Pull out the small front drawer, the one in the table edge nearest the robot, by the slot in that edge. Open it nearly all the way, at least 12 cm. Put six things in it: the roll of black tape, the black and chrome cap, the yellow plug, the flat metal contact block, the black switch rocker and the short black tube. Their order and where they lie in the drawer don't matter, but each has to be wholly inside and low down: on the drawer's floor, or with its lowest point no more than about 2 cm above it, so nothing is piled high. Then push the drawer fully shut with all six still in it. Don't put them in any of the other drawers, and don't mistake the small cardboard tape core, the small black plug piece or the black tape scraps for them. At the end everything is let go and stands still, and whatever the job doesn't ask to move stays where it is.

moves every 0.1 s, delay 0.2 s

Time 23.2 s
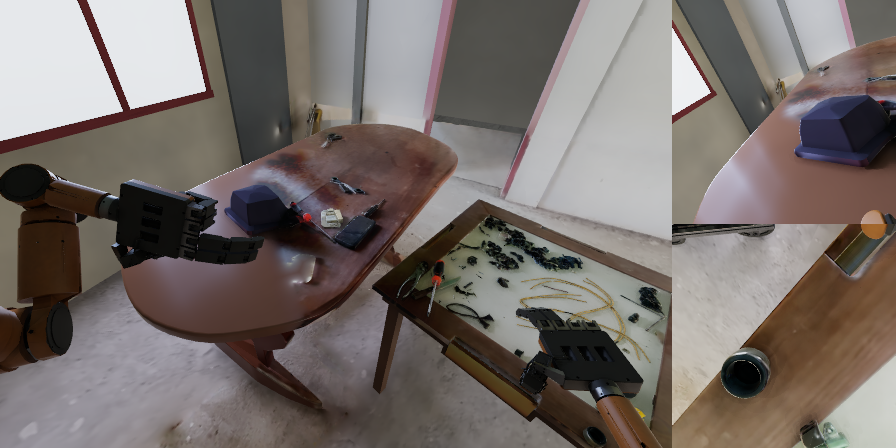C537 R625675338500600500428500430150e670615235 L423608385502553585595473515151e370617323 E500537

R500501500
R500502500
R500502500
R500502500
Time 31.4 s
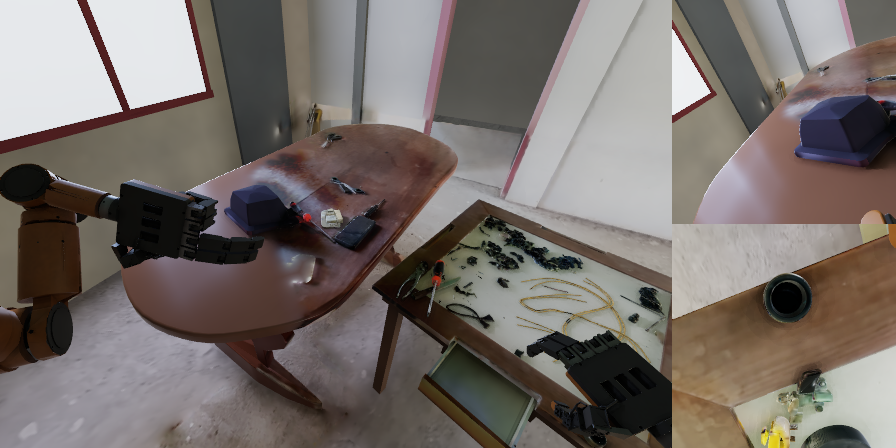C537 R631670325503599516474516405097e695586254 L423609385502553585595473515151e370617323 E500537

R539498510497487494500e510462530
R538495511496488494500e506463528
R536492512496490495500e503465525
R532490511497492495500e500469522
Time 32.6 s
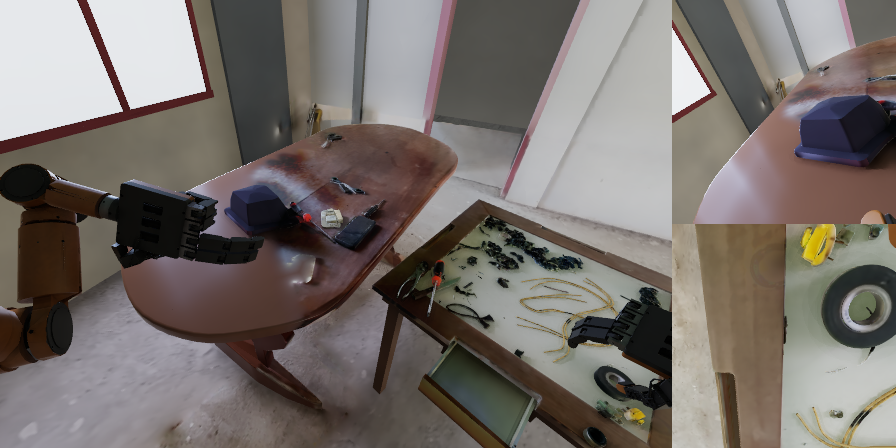C537 R661665333513599506507505400097e700557277 L423609385502553585595473515151e370617323 E500537

hold
R505502499
R510505498
R512507498
R512507499
R512506498
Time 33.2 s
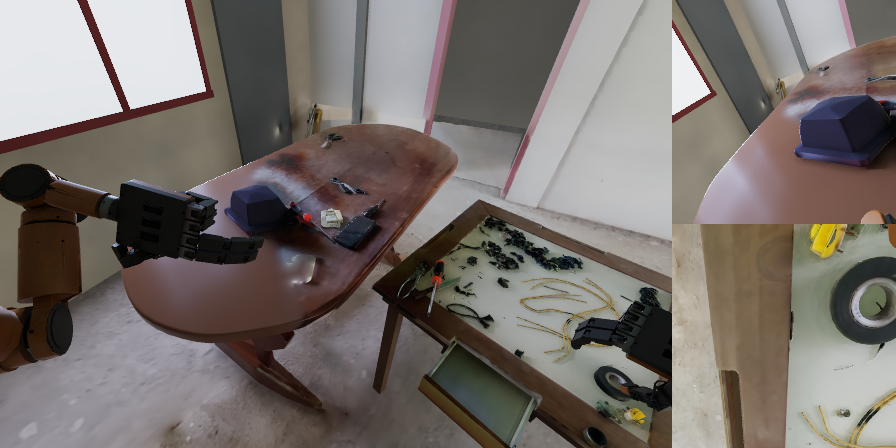C537 R664666333513599506507505400096e701558276 L423609385502553585595473515151e370617323 E500537

R511506498
R507504499
R508504499
R511506498
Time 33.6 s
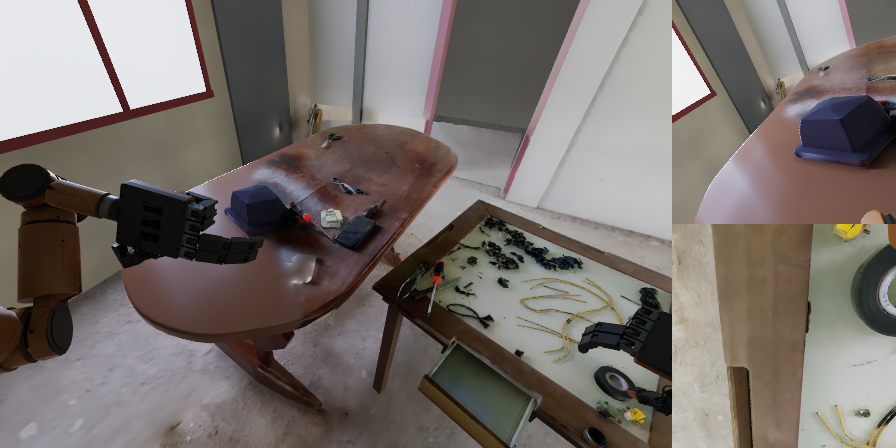C537 R669668332513599506507505400096e701562275 L423609385502553585595473515151e370617323 E500537

R511507498
R511507498
R512507498
R512506498
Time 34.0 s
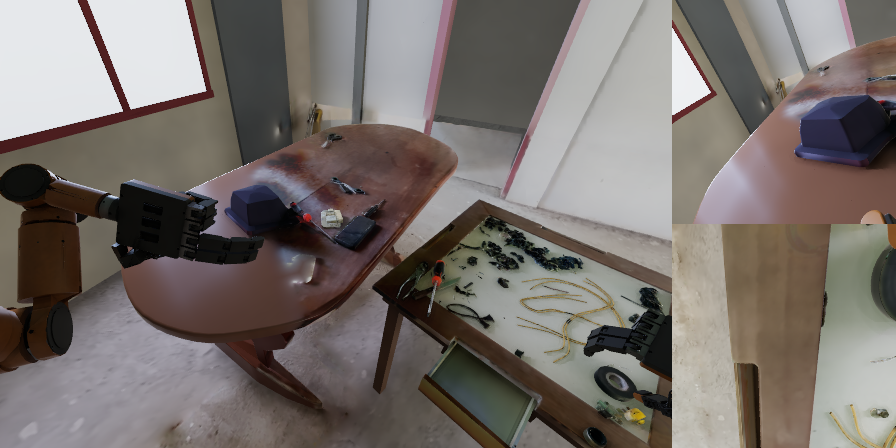C537 R674671331513599506507505400096e701564274 L423609385502553585595473515151e370617323 E500537

R507504499
R502507500
R500512500
R500512500
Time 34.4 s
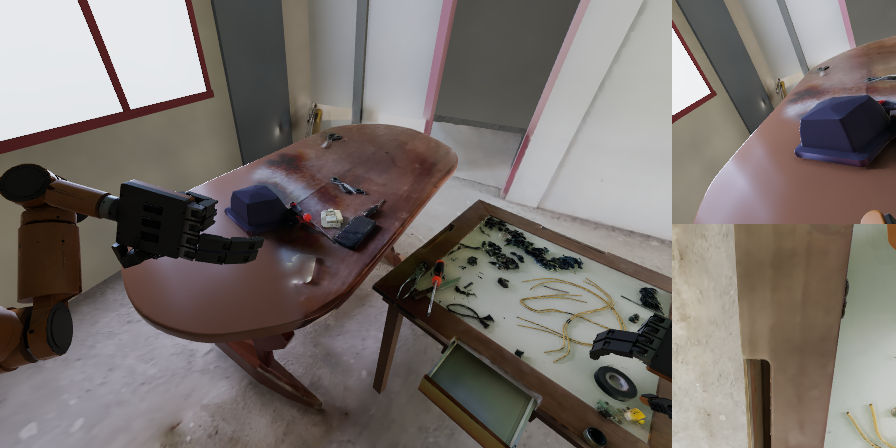C537 R677673331514599506507505400096e700568272 L423609385502553585595473515151e370617323 E500537

R500508500
R500507500
R500505500500501500492
R500503501500501500492
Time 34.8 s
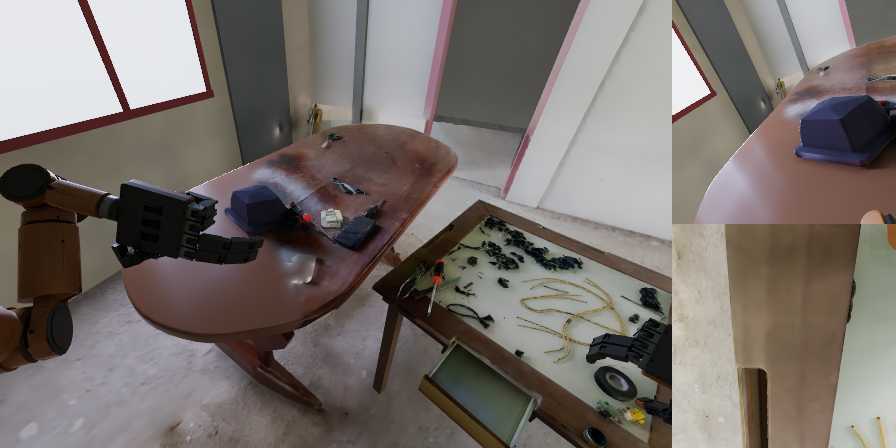C537 R678678331514599506507505400096e700573272 L423609385502553585595473515151e370617323 E500537

R500501500500500500491
R500501500500500500492
R501501498500500500478
R501500496500500500480
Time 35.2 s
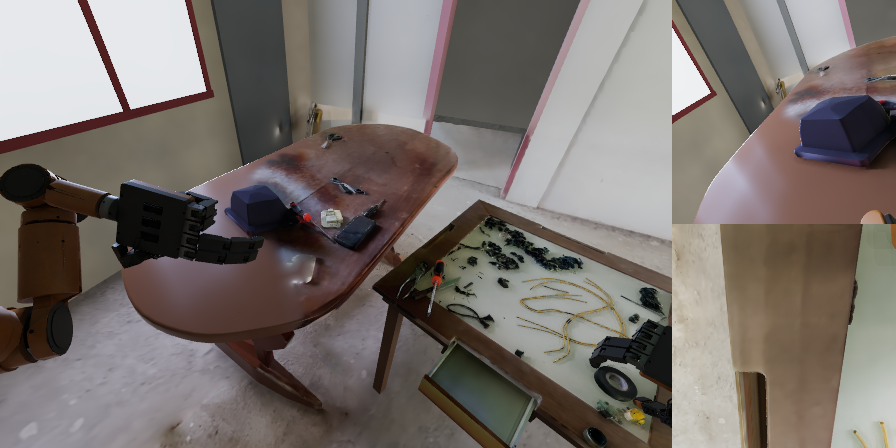C537 R678679331514599506506506400081e700574271 L423609385502553585595473515151e370617323 E500537

R500500497
hold
R500498500
R500495500
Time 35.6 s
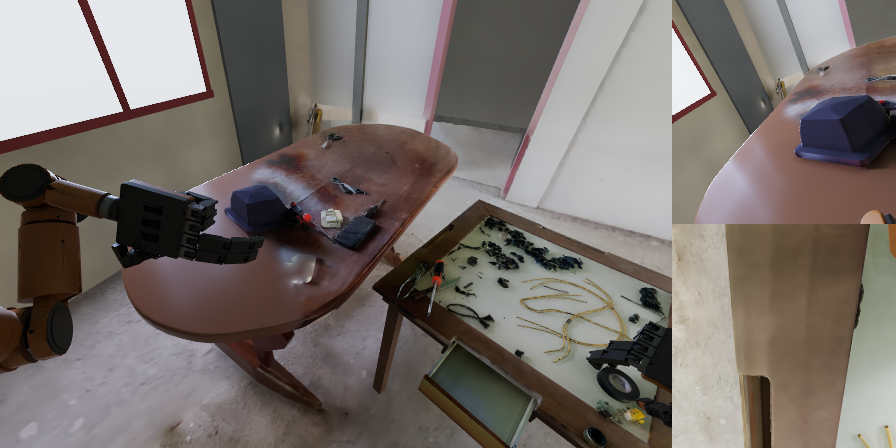C537 R678679330514599506506505400062e700573271 L423609385502553585595473515151e370617323 E500537

R501487500
R501480500
R491466499
R482454498
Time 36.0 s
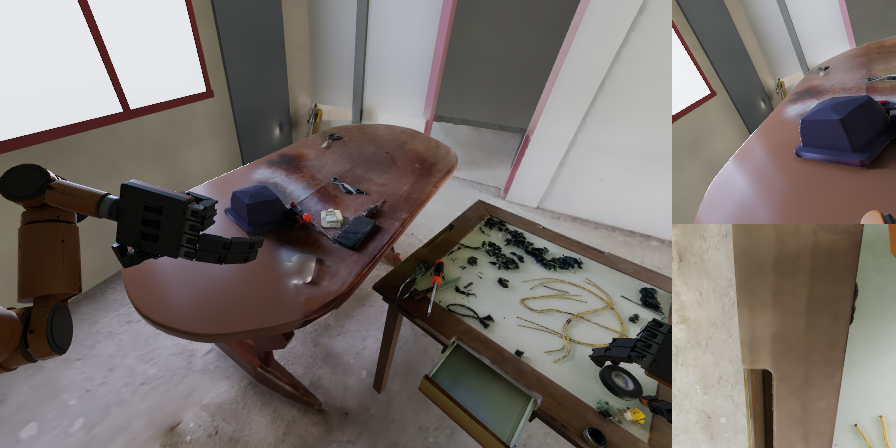C537 R678674330513599506506506400062e700567273 L423609385502553585595473515151e370617323 E500537

R490473498
R499495498
hold
hold
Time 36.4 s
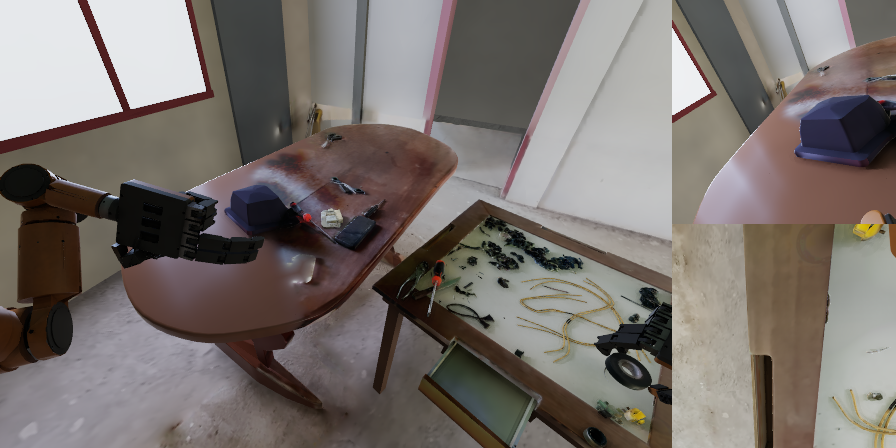C537 R673662329514599506506505400062e700555276 L423609385502553585595473515151e370617323 E500537

hold
R498501500e500501500
R493503500500499501500e500504500
R485505500500497502500e500508500
R478507500500495503500e500511501
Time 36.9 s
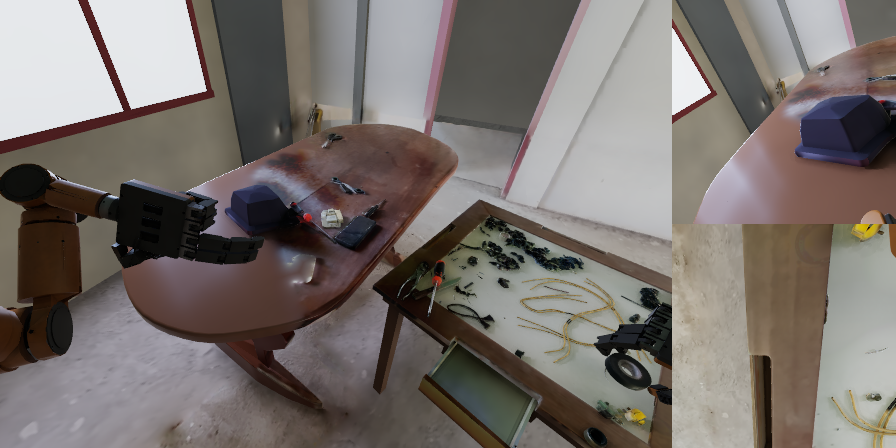C537 R672663329513599506507505400062e700556276 L423609385502553585595473515151e370617323 E500537

R472508500501494504500e499515502
R466509500501493505500e499518503
R461509501501491505500e498520504
R457509502503489505500e496521507
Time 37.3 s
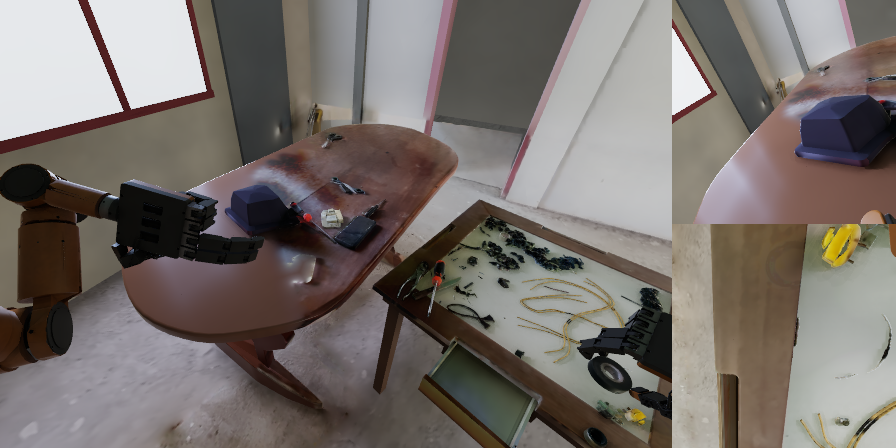C537 R660666329507599508516507401062e700562277 L423609385502553585595473515151e370617323 E500537

R452508503503488505500e495524510
R449507504503487505500e493522513
R448506504504486504500e491523516
R447504505505485503500e490521519
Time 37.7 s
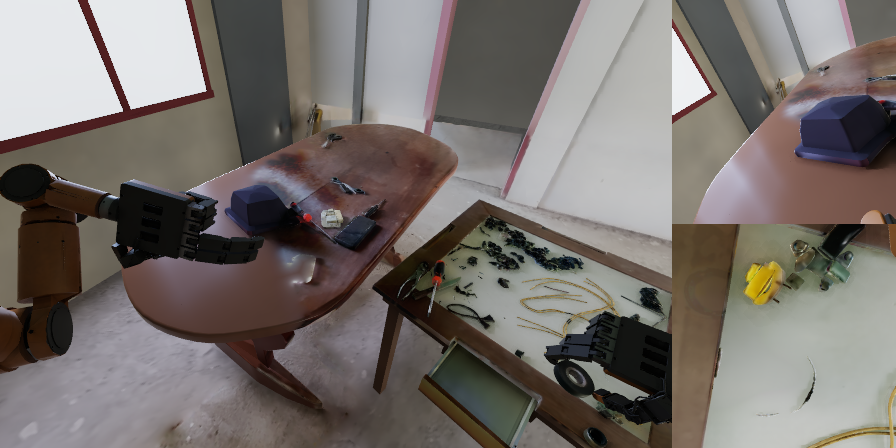C537 R643670330499599511531511405062e698570281 L423609385502553585595473515151e370617323 E500537

R449501506506484503500e488519521
R450500507507484503500e486518523
R452499508507484501500e485514525
R457497508508484500500e484509526
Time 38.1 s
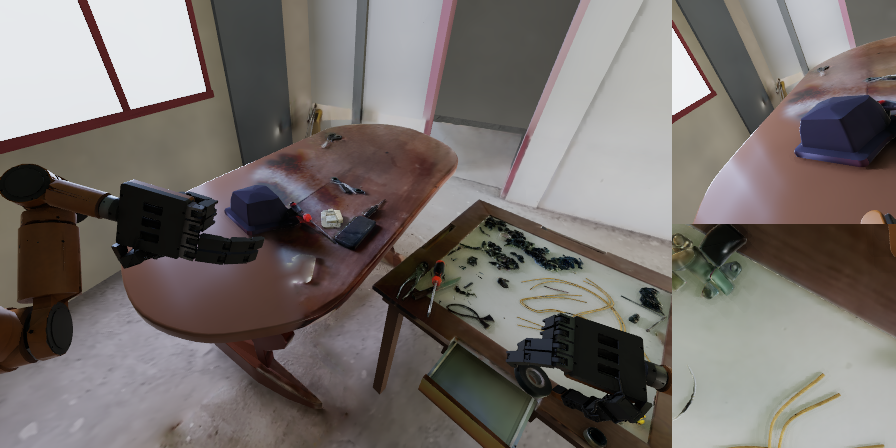C537 R618672332490598519554521418062e693579290 L423609385502553585595473515151e370617323 E500537

R460496509509484500500e483507526
R465496510508486499500e484504525
R469495510508487498500e484500524
R474494511508488498500e486498522
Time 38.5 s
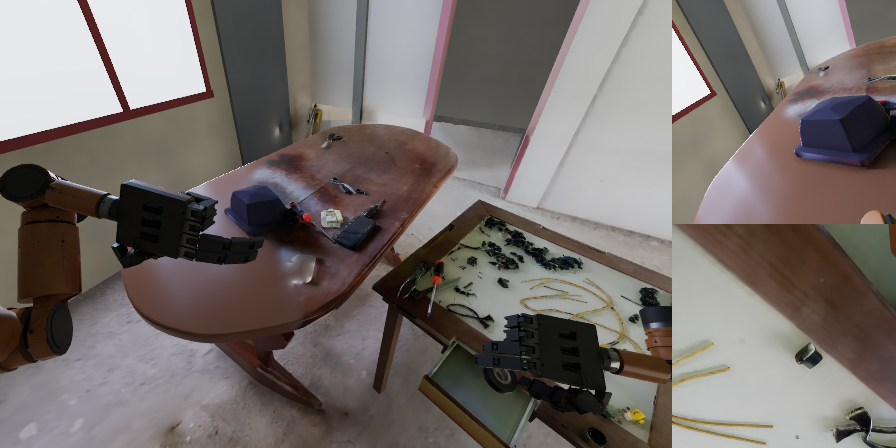C537 R602671335486595526570528434062e687583300 L423609385502553585595473515151e370617323 E500537

R479495510508489497500e487497519
R483496509507491497500e489496516
R487496508506493498500e490496513
R491497506504495499500e493497509
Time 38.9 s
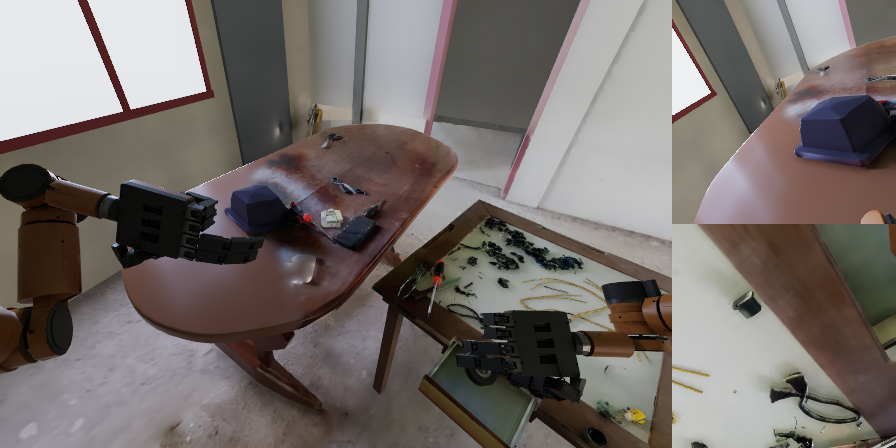C537 R591669340485592536582532453062e681582309 L423609385502553585595473515151e370617322 E500537

R495498504502497500500e496498505
R498499501e499499502
hold
hold
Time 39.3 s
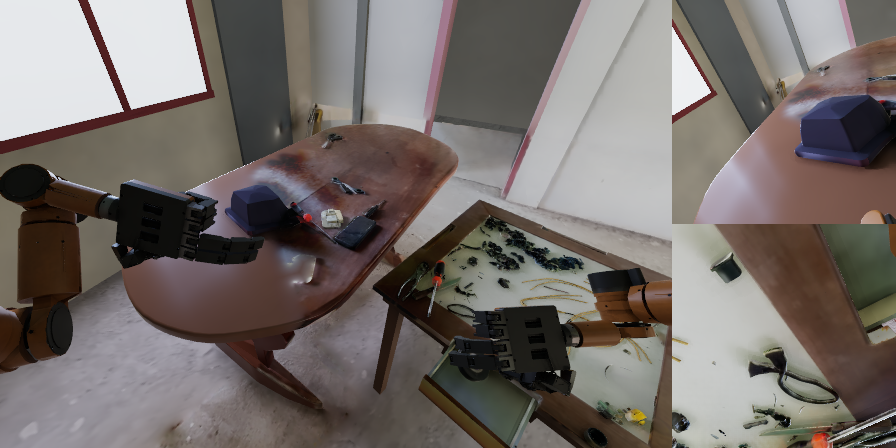C537 R589668341484591538585533458062e678581313 L423609385502553585595473515151e370617323 E500537

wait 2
R501507501e497503502
R501523501499501500500e487515506
R501538500498501499500e477526509
R500544498e470532509
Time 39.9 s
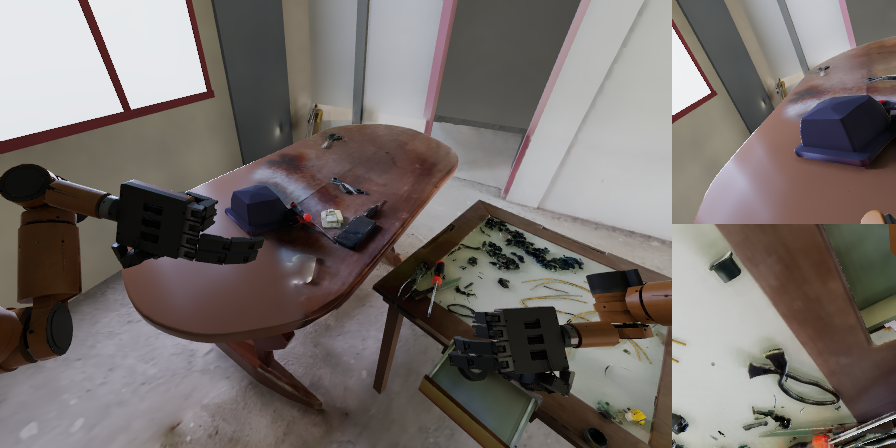C537 R589671342484591539584533458062e676584314 L423609385502553585595473515151e370617323 E500537

R498538497501499500500e471530506
R499525498e480521503
R500510499e493508501
R499502499
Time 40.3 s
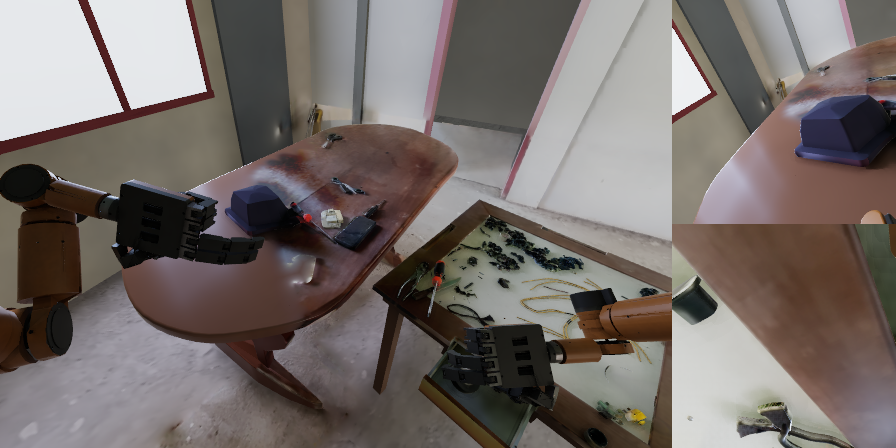C537 R589688342484591538585533458062e666595317 L423609385502553585595473515151e370617323 E500537

hold
hold
hold
R500500500500500500530
R500500500500500500530
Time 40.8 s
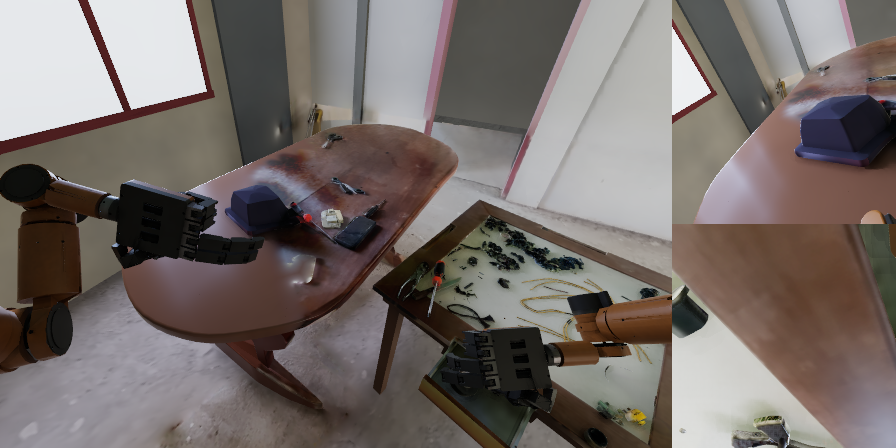C537 R589688341484591538585532458062e665596317 L423609385502553585595473515151e370617323 E500537

R500500500500500500509
hold
hold
hold
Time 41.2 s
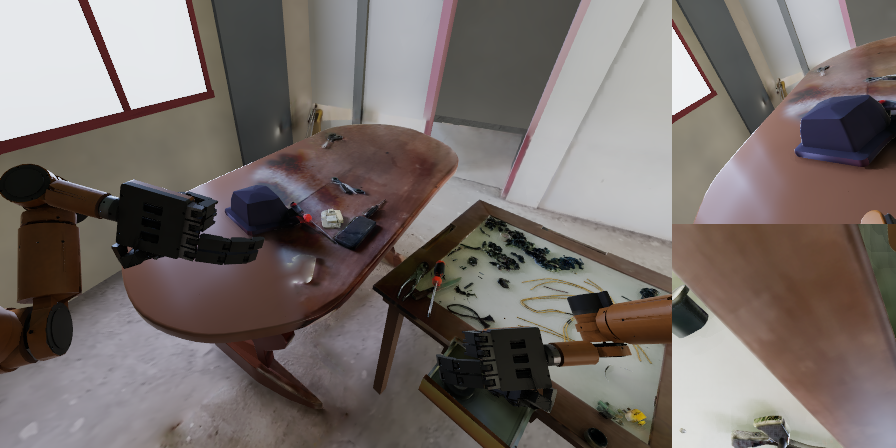C537 R589688341484591538585532458092e665596317 L423609385502553585595473515151e370617323 E500537

hold
R500499500
R500490500
R500481500
R501464501
R501451501
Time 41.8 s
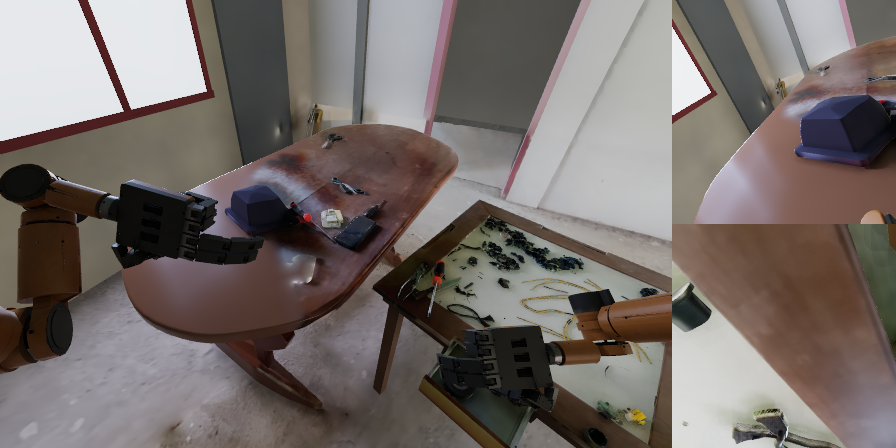C537 R589684341484591538585532458092e668591317 L423609385502553585595473515151e370617323 E500537

R500452502501500500466
R500455502501500500466
R500475502
R499493501
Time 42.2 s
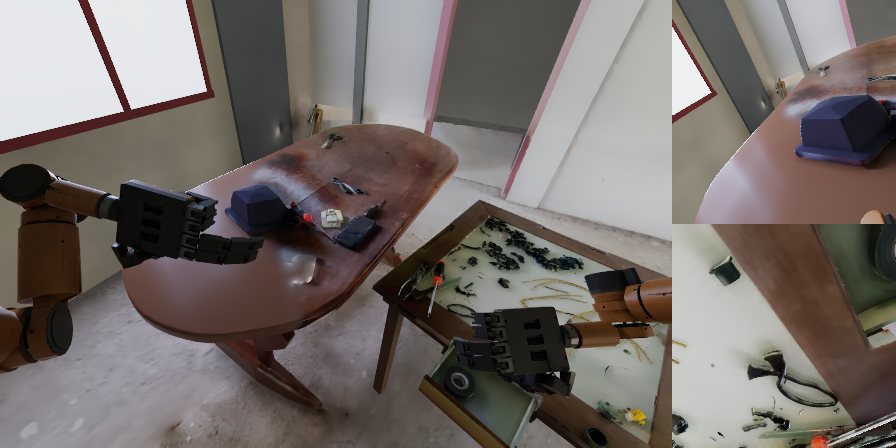C537 R589667341485591538585532458058e677579315 L423609385502553585595473515151e370617323 E500537

hold
hold
R506503492499501501500e503501497
R521510472495504502500e511501488
R539515449491509501500e520499477
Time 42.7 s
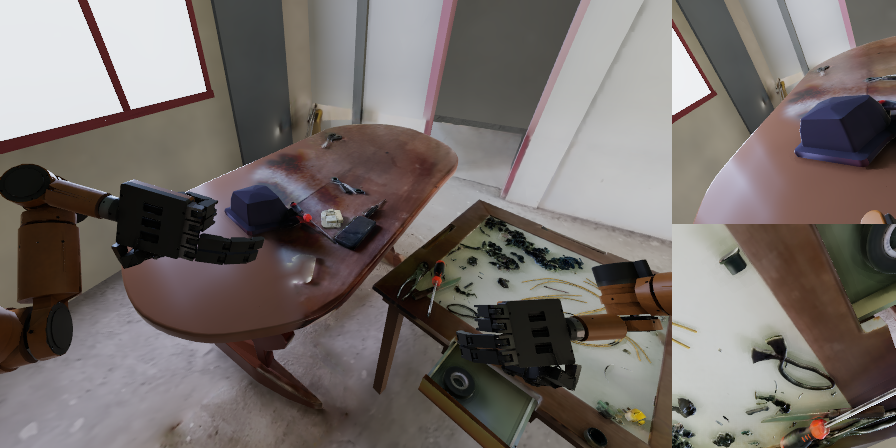C537 R589663340484591539584533458058e682575312 L423609385502553585595473515151e369617322 E500537

R552514436488514500500e526494469
R560508434488519500500e526490465
R563502440490522497500e524485465
R561498449491522494500e520480469
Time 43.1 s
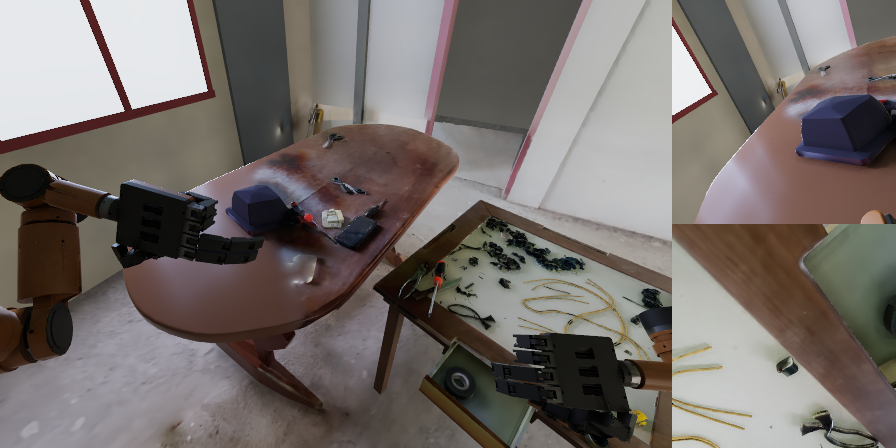C537 R606667319487595530575529440058e688574303 L423609385502553585595473515151e370617323 E500537

R551495462493518493500e514481477
R532496478496511495500e508486487
R512498492498504498500e503495496
R502500498
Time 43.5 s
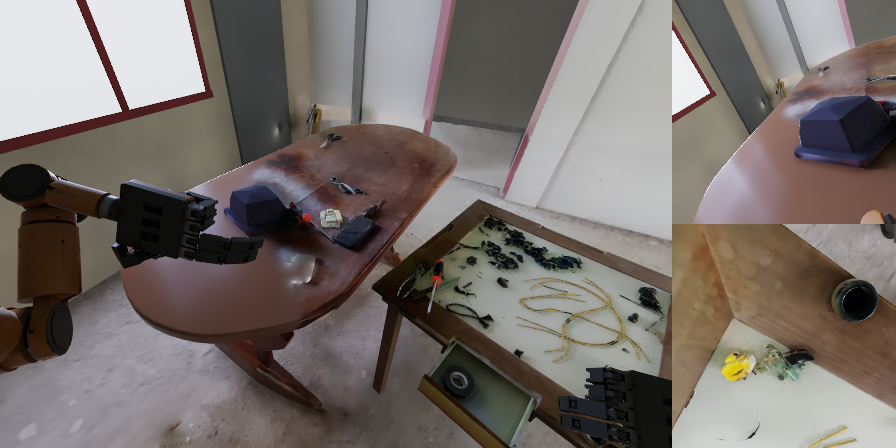C537 R629666300502598521556516419058e696567291 L423609385502553585595473515151e370617323 E500537

hold
hold
hold
hold
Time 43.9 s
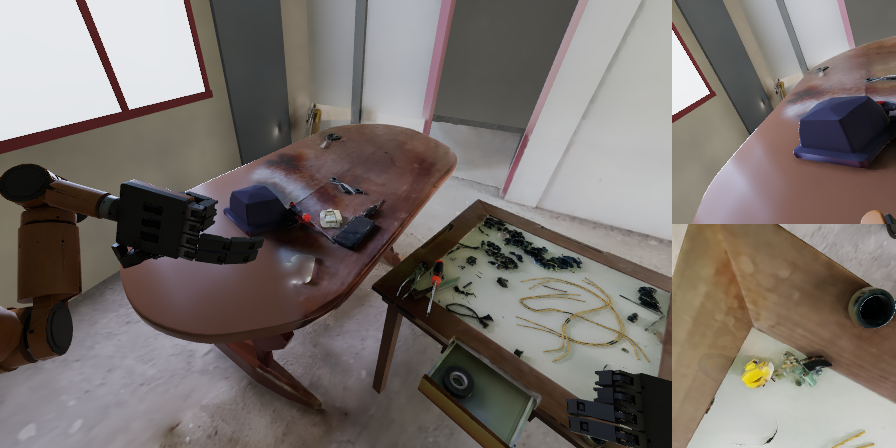C537 R631666299503598520555515417058e696566290 L423609385502553585595473515151e370617323 E500537

R504503503
R509506506
R510507507
R509507506
R507506505
R507506505
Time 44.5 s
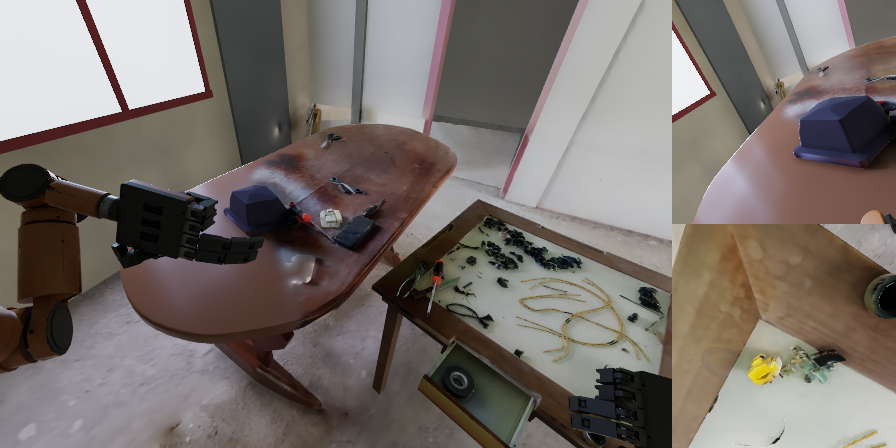C537 R635669301503598520554515417058e696568291 L423609385502553585595473515151e370617323 E500537

R509506506
R510507507
R509507507
R507506506
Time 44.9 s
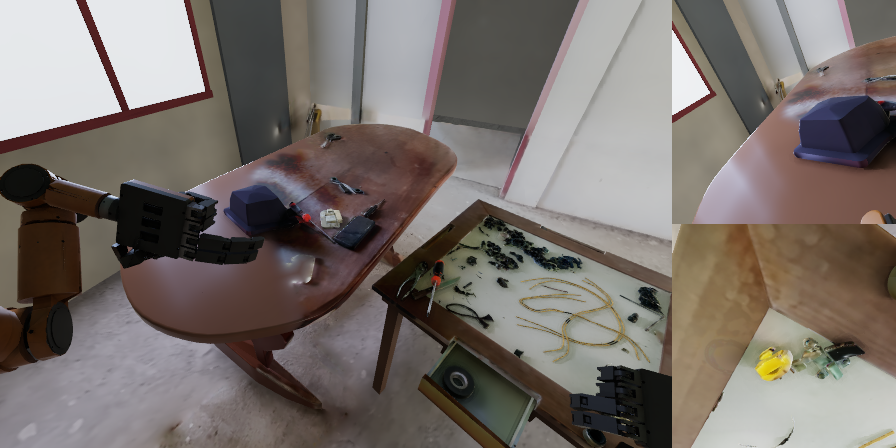C537 R638671303503598519554515417058e695570292 L423609385502553585595473515151e370617323 E500537

R503509503
R501512500
R500512499
R499509499
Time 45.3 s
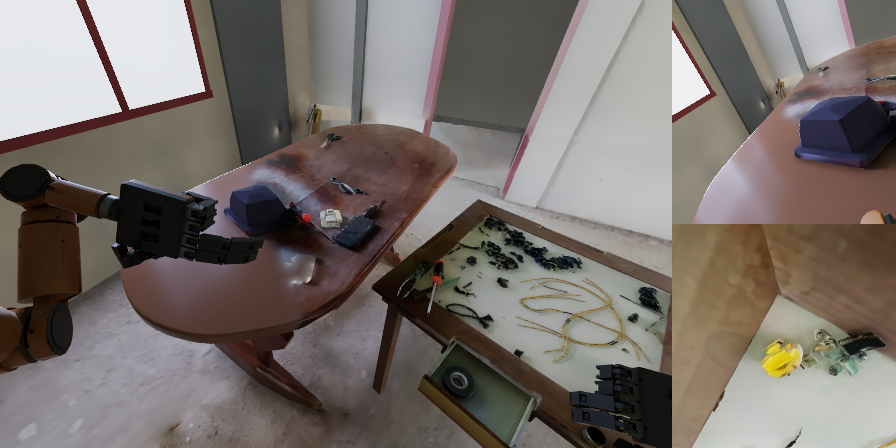C537 R641675305503598520554515417058e694575294 L423609385502553585595473515151e370617323 E500537

R500507499
R500505500500499500492
R499503500500499500492
R500502501500500500491
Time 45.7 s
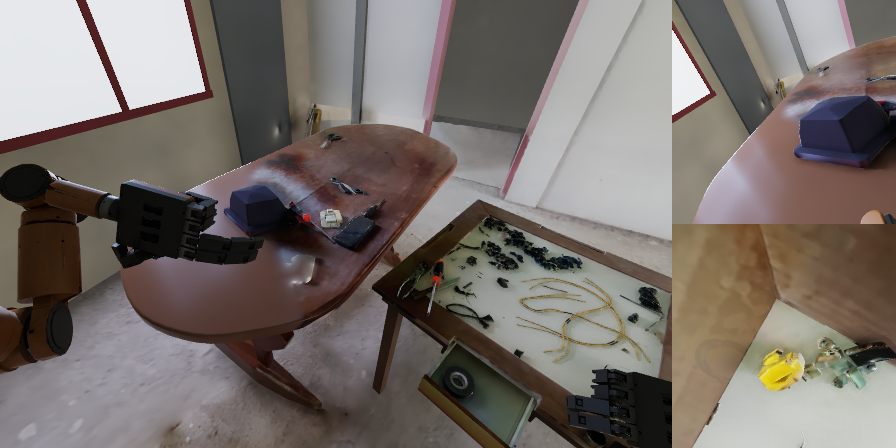C537 R641678305503598520555515418051e692578295 L423609385502553585595473515151e370617323 E500537

R500502501500500500492
R501501499500500500485
R502500498500500500486
hold
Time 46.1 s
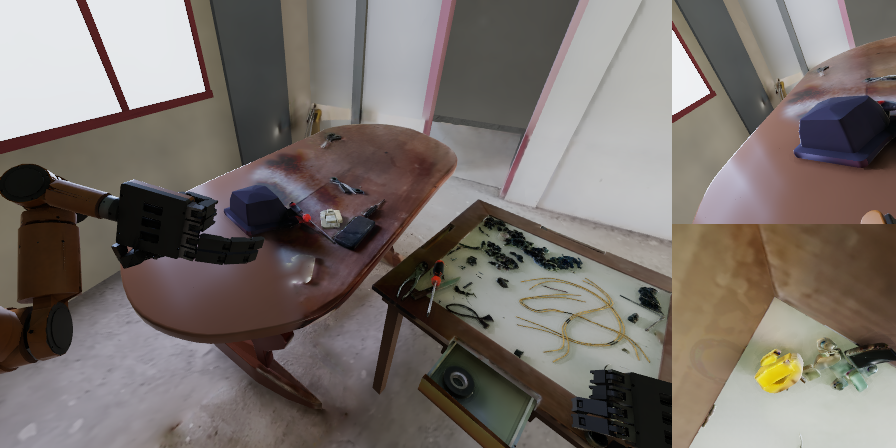C537 R641679305503598520555515418033e692579295 L423609385502553585595473515151e370617323 E500537

hold
R500497500
R500495500
R500487501
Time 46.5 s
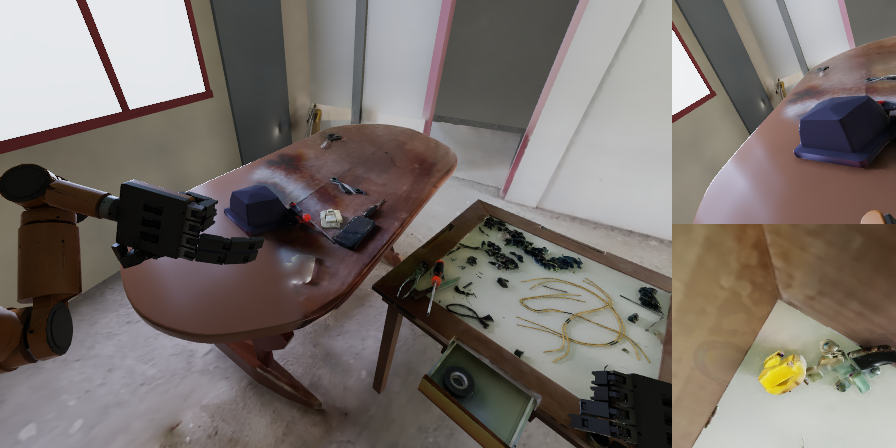C537 R641679305503598520555515418030e692579295 L423609385502553585595473515151e370617323 E500537

R500480500
R493465496
R485453492
R491471497
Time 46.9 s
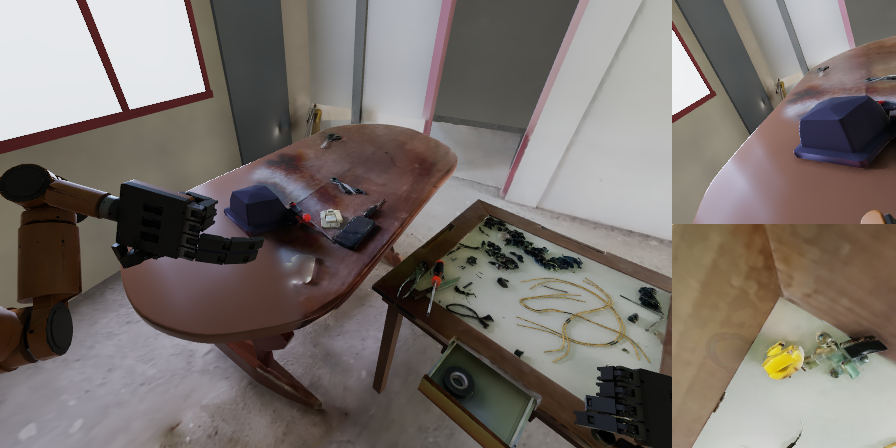C537 R640672304503598519555514418030e694572293 L423609385502553585595473515151e370617323 E500537

R500494501
hold
hold
hold
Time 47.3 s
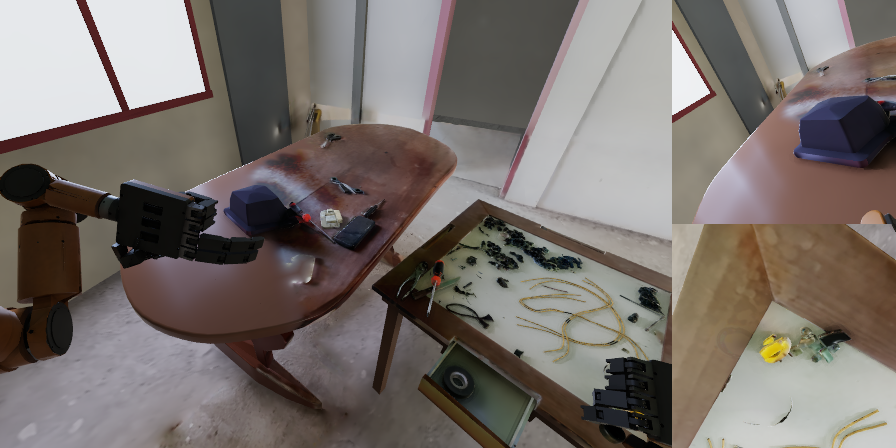C537 R637662303503598520555515418030e697561288 L423609385502553585595473515151e370617323 E500537

R498501500e500500500
R494504502499499499500e499500501
R487508504498498498500e499501502
R481511506497497498500e498502503
R477513509496496497500e498503504
R475513511497496496500e497503504
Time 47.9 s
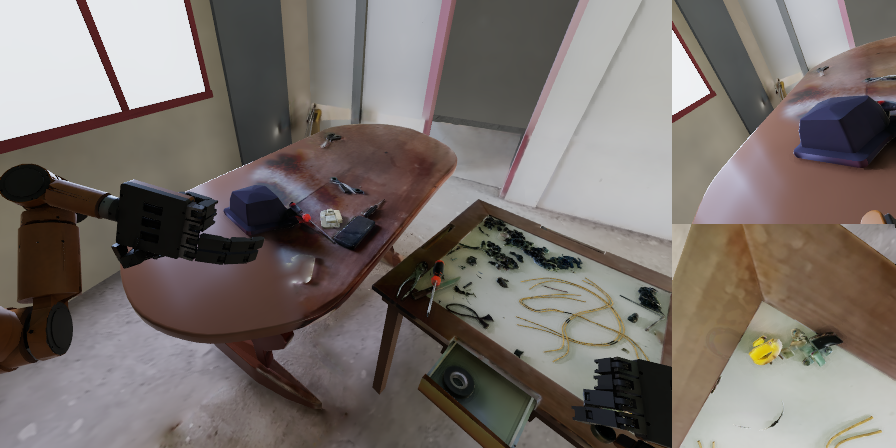C537 R632666304505599516558510419030e697561289 L423609385502553585595473515151e370617323 E500537

R472512513497496496500e497504505
R472511514496496495500e497504505
R472508516497497494500e497503504
R471505518498498494500e497504504
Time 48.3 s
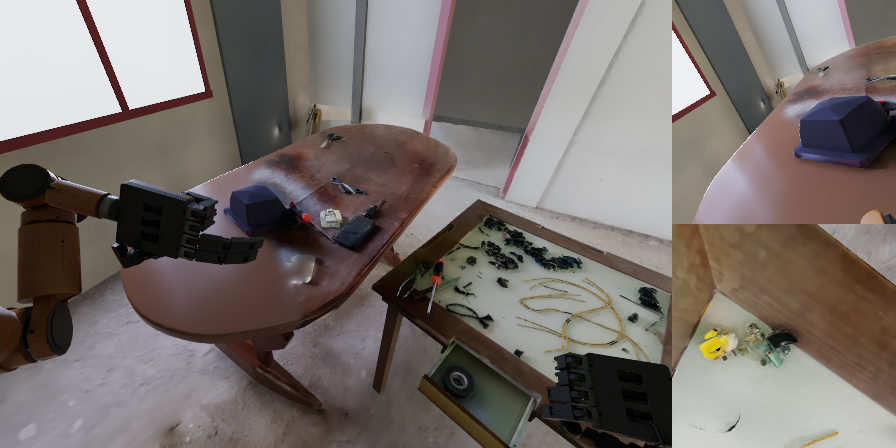C537 R623671309511599511562502422030e696562291 L423609385502553585595473515151e370617323 E500537

R474502519499499495500e497505504
R477500519499499494500e498505503
R479498518499500494500e498504503
R482495519501501495500e498504503
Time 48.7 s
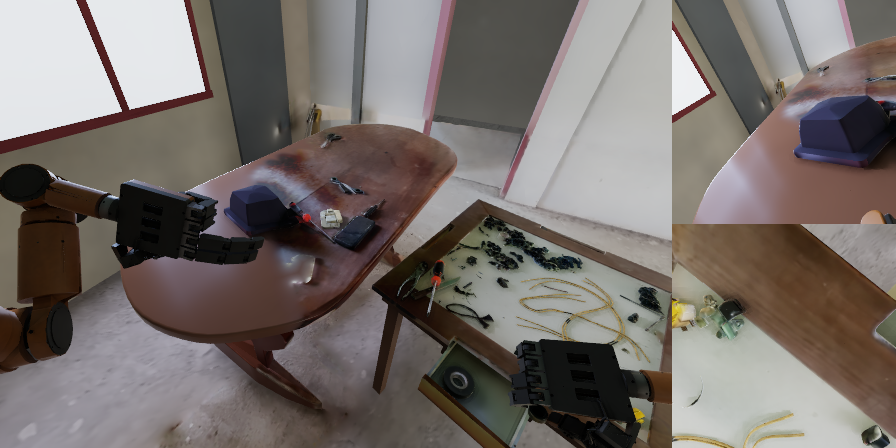C537 R610674317522597507564491424030e695564293 L423609385502553585595473515151e370617322 E500537

R486494517501502496500e499503502
R489494514501502497500e499503502
R492495510e499502502
R495497506500501499500e499501501
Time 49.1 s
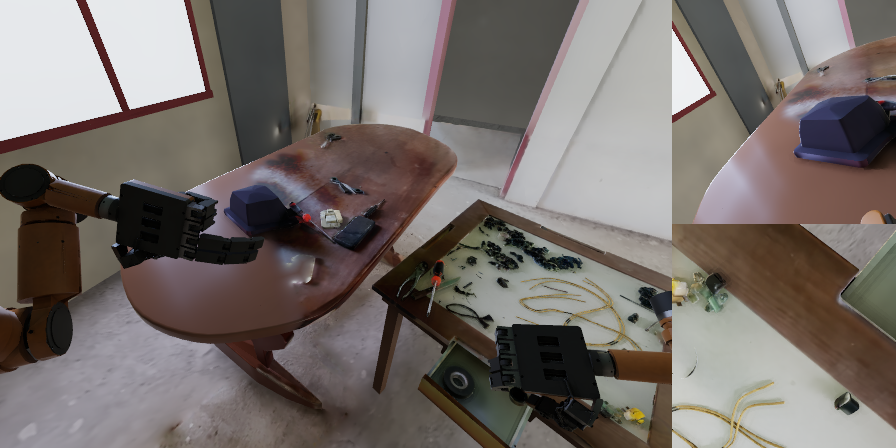C537 R605672324528596507562488422030e694565294 L423609385502553585595473515151e370617322 E500537

R498499502e500501500
hold
hold
hold
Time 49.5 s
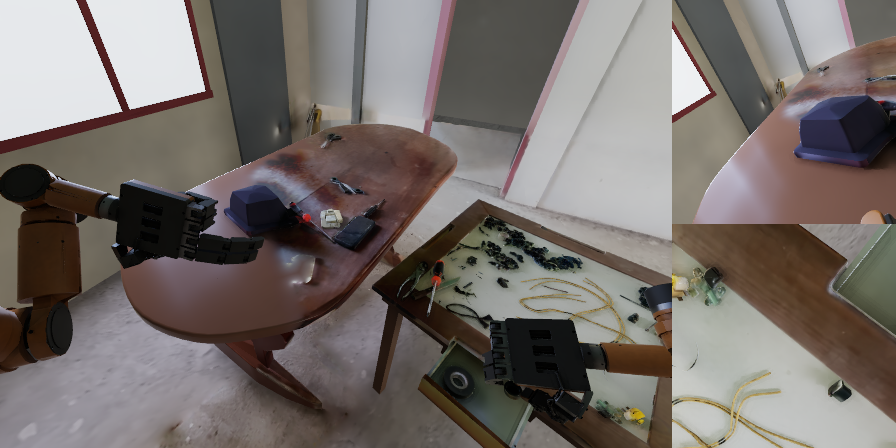C537 R603671326529595507560487421030e694566294 L423609385502553585595473515151e370617322 E500537

hold
R500510501e497508503
R500534503e492525509
R500551500e487538511
R500542496e489532506
